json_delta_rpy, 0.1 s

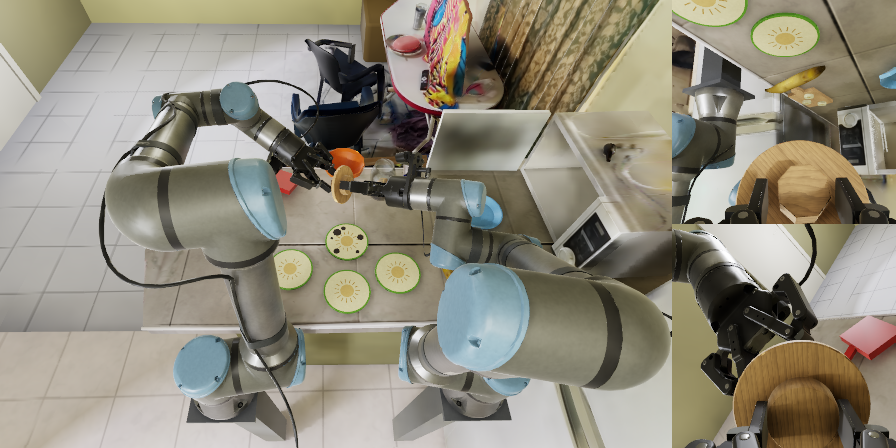R 418 -1 290, 43 83 -34, 51 -54 -67, 49. L 438 40 282, -42 -80 -43, 88 -47 0, 48. Camera -191 47 997, 57 -2 -82, -1 -100 1

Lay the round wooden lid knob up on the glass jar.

{"right": {"grip": 0.10}, "left": {"position": {"x": -0.5, "y": -1.0, "z": -0.2}, "rotation": {"roll": 0.1, "pitch": 0.5, "yaw": -0.1}, "grip": 0.55}}
